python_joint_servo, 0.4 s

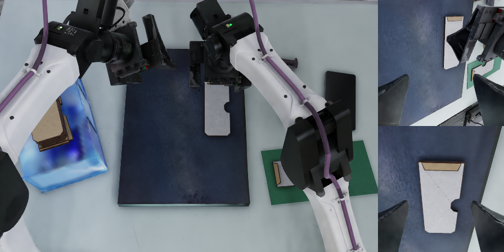R joints 30 140 130 -66 8 28, 442 -57 72, 29 1 -96, 2 -100 -1, 83. L joints -18 110 96 -41 20 -34, 421 85 176, 41 -50 -76, 3 -82 56, 84. Camera -4 2 880, 39 1 -92, 2 -100 0
right.servo_j([0.527, 2.441, 2.275, -1.144, 0.132, 0.486])
right.gripper.move(0.083)
left.servo_j([-0.320, 1.918, 1.670, -0.708, 0.355, -0.598])
left.gripper.move(0.084)

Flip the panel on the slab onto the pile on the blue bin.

right.servo_j([0.530, 2.477, 2.228, -1.096, 0.145, 0.517])
right.gripper.move(0.084)
